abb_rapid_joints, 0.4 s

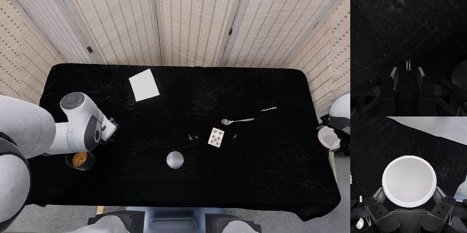R joints -15 -7 -25 -142 -5 135 -9, 358 -542 205, 0 0 -100, -95 -32 0, 81. L joints 10 8 -1 -156 2 163 84, 386 310 50, -2 1 -100, -85 53 2, 33. Camera 133 -9 861, 41 2 -91, 4 -100 -1
T_ROB_R: MoveAbsJ [-14.9,-7.0,-24.7,-141.9,-4.6,135.2,-9.2], vmax, fine, tool0;
T_ROB_R: g_MoveTo 81.3;
T_ROB_L: MoveAbsJ [9.9,8.0,-1.1,-156.5,1.9,163.3,84.2], vmax, fine, tool0;
T_ROB_L: g_MoveTo 33.2;

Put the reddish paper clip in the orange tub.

T_ROB_R: g_MoveTo 42.0;
T_ROB_L: MoveAbsJ [11.0,8.5,-1.7,-156.5,0.4,165.0,87.0], vmax, fine, tool0;
T_ROB_L: g_MoveTo 33.3;
